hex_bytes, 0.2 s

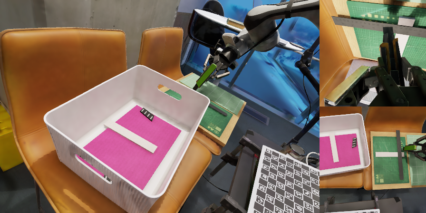R 309 308 707, -55 74 -38, 75 24 -62, 32. Camera 440, 17 60 79, 96 -27 0

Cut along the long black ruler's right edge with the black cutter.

7FE7FE804800800800FF5
